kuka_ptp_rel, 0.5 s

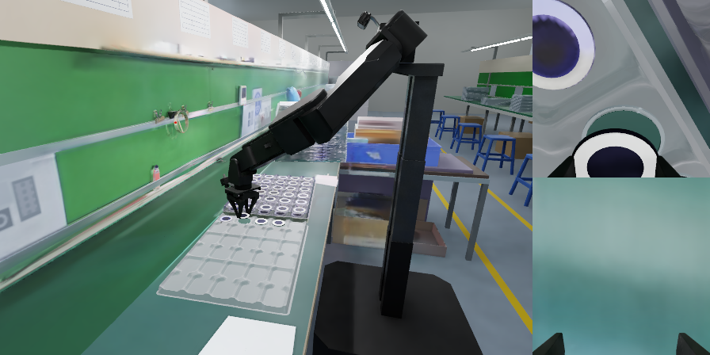R joints -35 48 70 -104 -64 -42 56, 385 -245 125, 26 5 -96, 18 -98 -1, 57. L joints 43 -43 -73 62 61 -9 -60, 432 351 43, 0 1 -100, -50 -86 -1, 38. Camera 113 1248 472, 25 -92 -31, -97 -26 0

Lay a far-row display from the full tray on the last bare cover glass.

R: GRIP(56.7)
L: PTP_REL {A1 -0.37, A2 0.50, A3 -0.10, A4 -0.57, A5 -0.27, A6 0.06, A7 0.54}
L: GRIP(34.4)
